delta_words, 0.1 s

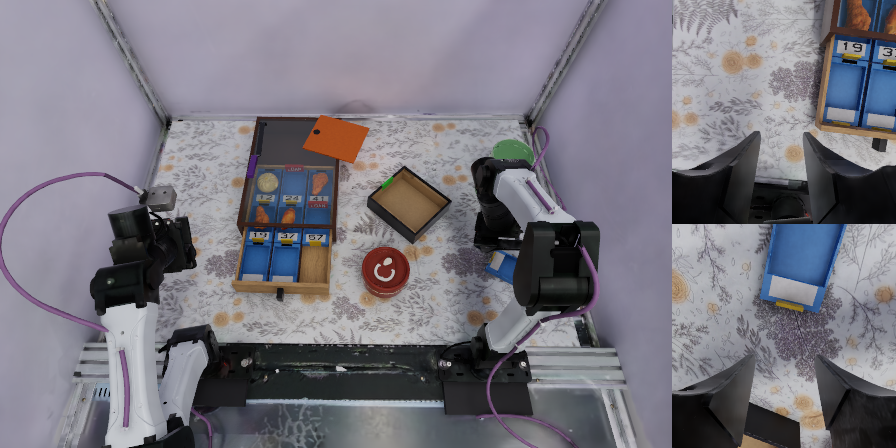R 350 872 445, 43 90 -11, -32 3 -95, 54. L -332 746 363, -5 71 71, 100 -1 8, 38. Camera 966, -2 87 49, 100 2 0

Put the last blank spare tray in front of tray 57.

R right 11 down 17 near 15 tipnear 1 cw 7 tipleft 2 open 1 L right 0 tipaway 0
